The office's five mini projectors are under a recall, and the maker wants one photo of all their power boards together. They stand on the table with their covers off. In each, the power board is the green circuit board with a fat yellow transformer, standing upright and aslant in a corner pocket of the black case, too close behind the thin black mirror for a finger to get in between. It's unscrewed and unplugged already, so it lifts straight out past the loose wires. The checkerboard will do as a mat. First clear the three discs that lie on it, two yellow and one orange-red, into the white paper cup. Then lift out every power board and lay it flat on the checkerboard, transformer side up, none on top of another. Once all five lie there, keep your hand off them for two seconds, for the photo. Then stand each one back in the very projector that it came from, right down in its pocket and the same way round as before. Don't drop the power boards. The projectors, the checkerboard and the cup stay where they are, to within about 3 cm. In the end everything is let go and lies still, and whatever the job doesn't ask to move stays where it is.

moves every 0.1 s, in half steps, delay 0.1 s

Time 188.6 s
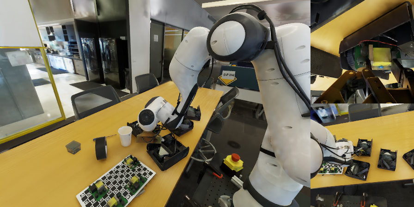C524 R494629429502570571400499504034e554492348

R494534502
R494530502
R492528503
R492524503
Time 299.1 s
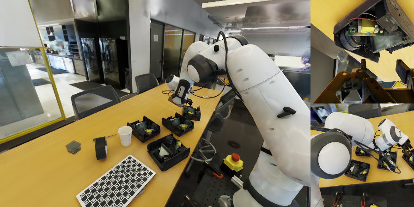C524 R578611496558571540445497584049e555508368

R509484478
R503490486
R502496493
hold
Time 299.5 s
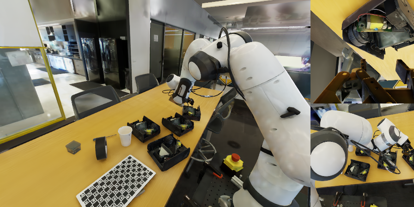C524 R579609493560570538446500584049e555505366

R501502504
R500502506
R498502507
R498502507
R498502507
R498502507
R498502507
R498502507
R498502507
R498502507
R500502506
R499502504
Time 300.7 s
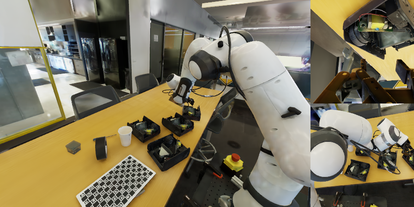C524 R580609493560571538446500584049e555505366

R501502504
hold
hold
hold
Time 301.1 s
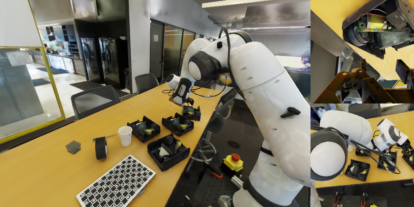C524 R579609493560570539446500584049e555505366

hold
hold
hold
hold
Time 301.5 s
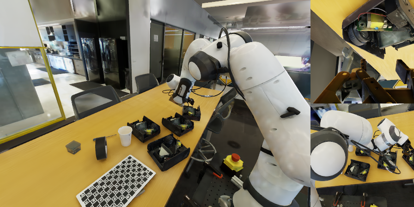C524 R580609493560570538446500584049e555505366

hold
hold
hold
hold
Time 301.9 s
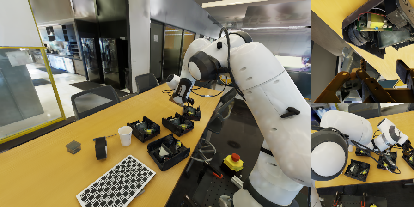C524 R580609493560570538446500584049e555505366

hold
hold
hold
hold
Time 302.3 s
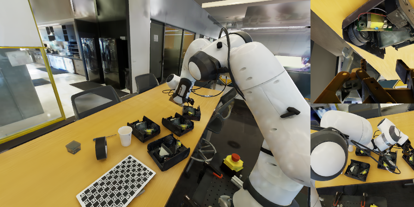C524 R580609493560570538446500584049e555505366

hold
hold
hold
hold
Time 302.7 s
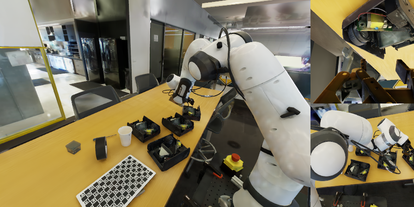C524 R580609493560570538446500584049e555505366

done
